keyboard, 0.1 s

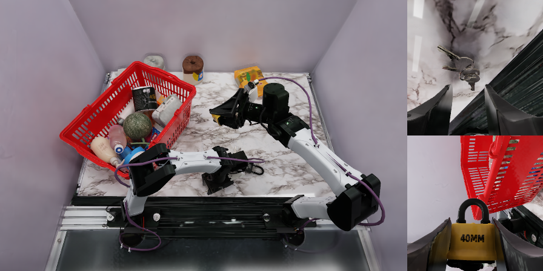R 49 613 426, -88 24 40, 27 96 1, 47. L 30 912 262, 0 100 -4, 42 -4 -90, 37. Camera 932, 1 87 49, 100 -1 0

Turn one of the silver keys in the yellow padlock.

R> x47 L> x1
